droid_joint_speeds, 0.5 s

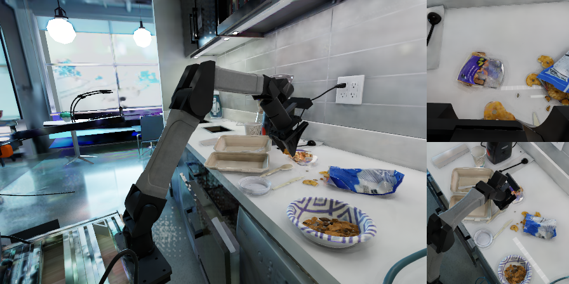R joints 0 123 115 -47 11 17, 522 -24 67, 57 -20 -79, -35 -94 -2, 51. Camera -103 -444 283, 58 78 -23, 80 -60 -4

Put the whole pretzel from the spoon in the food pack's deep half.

[-0.01, -0.02, -0.02, 0.01, -0.02, -0.01, 0.34]
